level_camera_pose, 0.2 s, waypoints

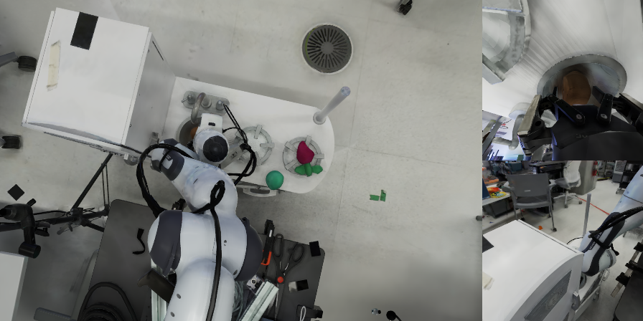R -135 1373 191, -21 95 23, -80 -3 -60, 83. Camera 1351, 0 100 8, 100 0 0
R466843298479595523420497440083

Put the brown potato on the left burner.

R466843298479595523420497440044
